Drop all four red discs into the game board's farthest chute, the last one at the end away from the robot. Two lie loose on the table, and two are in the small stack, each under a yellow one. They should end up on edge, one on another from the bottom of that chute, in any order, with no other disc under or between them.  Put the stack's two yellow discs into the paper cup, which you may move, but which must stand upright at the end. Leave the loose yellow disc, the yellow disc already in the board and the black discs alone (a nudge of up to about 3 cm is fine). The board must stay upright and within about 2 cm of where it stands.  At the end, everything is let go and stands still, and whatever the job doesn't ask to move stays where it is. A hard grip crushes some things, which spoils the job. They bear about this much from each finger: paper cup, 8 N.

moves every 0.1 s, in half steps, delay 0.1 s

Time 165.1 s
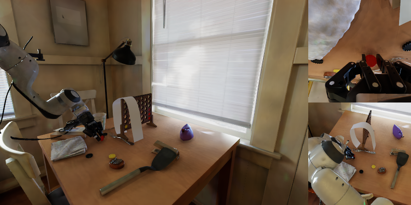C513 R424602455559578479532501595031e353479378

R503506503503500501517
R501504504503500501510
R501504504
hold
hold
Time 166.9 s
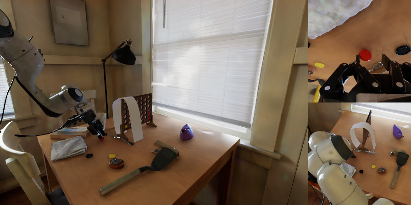C513 R426600459551586494495509599056e361470376

R493478488486446525500
R495478487486446525500
R498478488486446525500
R498478488487446522500
R498478490487446522500
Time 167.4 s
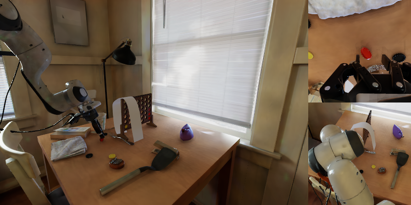C513 R426599459539592502463514592056e372464373

R498480488487446522500
R496482489487446522500
R496484489488446524500
R496486489488448524500
R496488489488448524474
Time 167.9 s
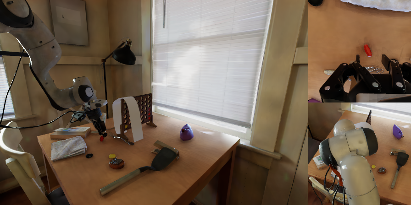C513 R426598460525597505434513574056e384460370

R498488488488448524474
R498490490486448525477
R499492492485448523487
R498498494486454520500
R496504495487460518500
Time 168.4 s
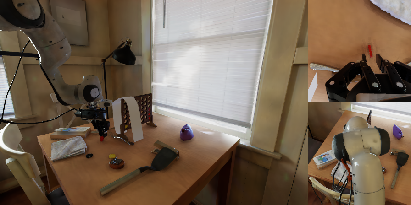C513 R426598459510599505413506549030e395460367

R494514496489466517500
R493518498490474514500
R496516501493482509500
R498514501494490507500
R496510501494494507500
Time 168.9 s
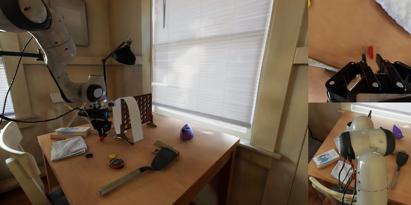C513 R425599458503600502406502534030e399461367

R497506499496496506500
R498504501495496504500
R500504500497496503500
hold
hold
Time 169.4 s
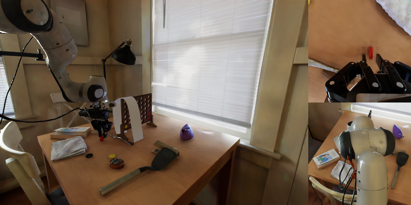C513 R425600459501600501405501532030e400462367

hold
hold
hold
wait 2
R498498494500496500500
R494498489500492500500
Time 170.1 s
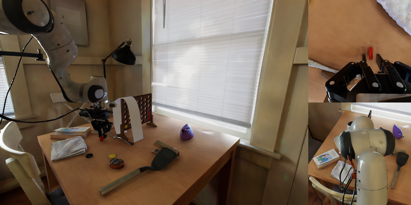C513 R425600459501600500405500531030e400462368

R496498489500494500500
R496498489
R498498488
R498498488
R498498488499498498470
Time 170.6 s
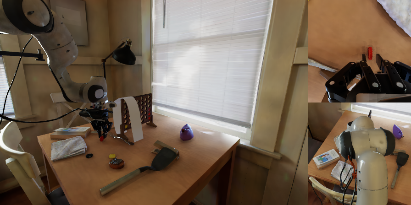C513 R425600459500600500404500529030e400462367

R498498490499498498470
R500496494499498498474
R500494496501500497483
R501492497501500497493
R501492497501500497494
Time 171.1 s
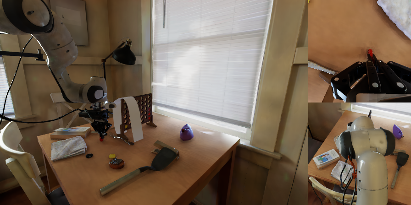C513 R424601458500600500404500528006e400462367

R502494499501500497494
hold
hold
hold
hold
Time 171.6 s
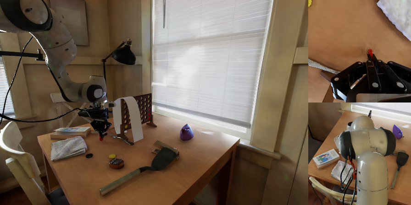C513 R424600457501600500404500528006e400461366

R504462505
R507422506
R516380513
R525354516500504500494
R534342522
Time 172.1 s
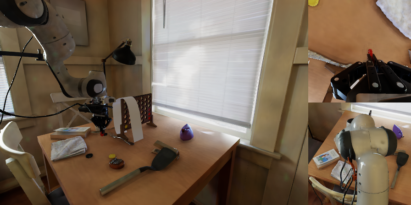C513 R426590459502600502404502528006e399457363

R538342528503504501494
R540348532
R537354535501502504494
R539358541503502503494
R543362548506504504494
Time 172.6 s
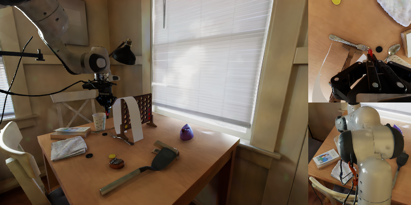C513 R435560464506600504405505531006e396449355

R553370557511506502494
R563378566515508499494
R578396578522512496494
R590412586527516492494
R590442586529518491494
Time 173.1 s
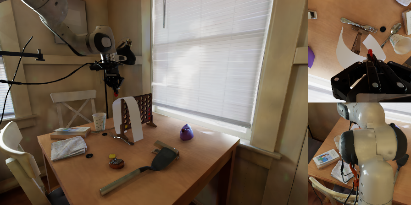C513 R447535474512598515407506537006e397447353

R587470589528518490494
R584492588528518490494
R560506569519512493494
R562512569520514490494
R568512573524516489494
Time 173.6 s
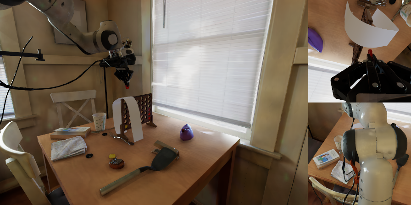C513 R461527485521593530412505547006e400450355

R573510575525516486494
R578512578527518486494
R579514581529518485494
R575516581527518486494
R576518583526518484494
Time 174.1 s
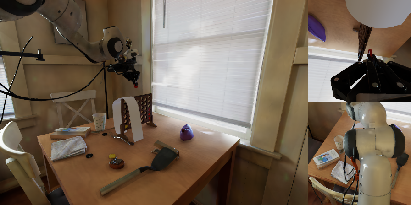C513 R474526494533585542418503557006e403455360

R570520580524516485494
R565518576522514485494
R555518567519512489494
R546522560514510491494
R536524551510506492494
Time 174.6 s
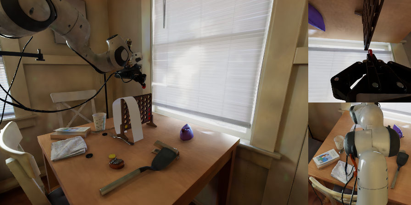C513 R485528503543575550424501564006e405464367

R527524545506504493494
R524524540504504494494
R520522537504504494494
R520520535505502496494
R517522534
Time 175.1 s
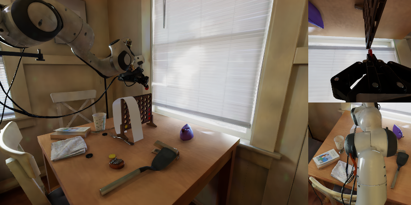C513 R489531507546572552425500566006e407470371

R518522532503502497494
R517520528
R515516524
R512514521
R509512518
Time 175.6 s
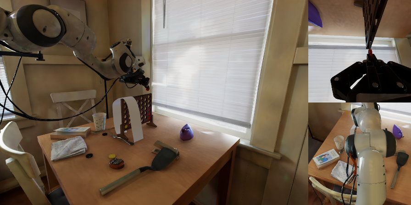C513 R491533509547571552426500567006e408473372

R508510516
R508510516
R507510514
R504506511
R501502508
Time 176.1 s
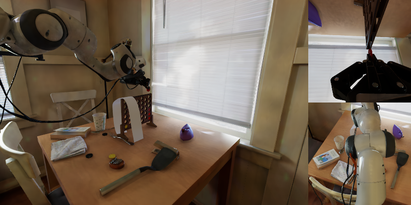C513 R492534511547571553426500567006e408475373

R500496504
R498494501
R497496497
R496500495
R496502495
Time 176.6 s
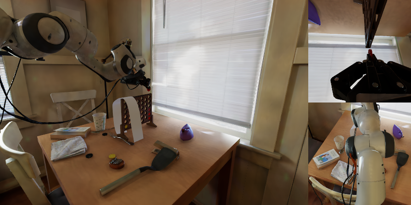C513 R492534512548570553426500567006e409477374

R496502495
R498502494
R498500494
R498500494
R499500496
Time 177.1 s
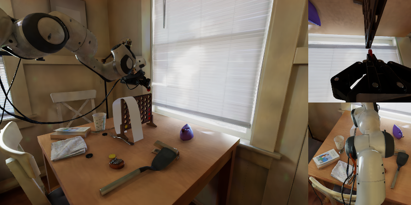C513 R492534512548570553426500567006e408477374

R497500497
R497504497
R497508497
R497510497
R499512496
R499510496
R499510498
R500510500
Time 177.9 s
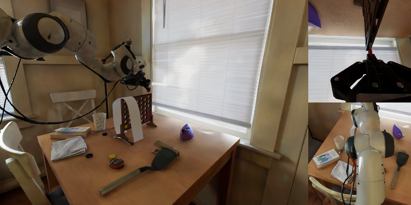C513 R492536512547571552426500567006e408477374

R500508500
R499510503
R499510503
R499512503
R501514504
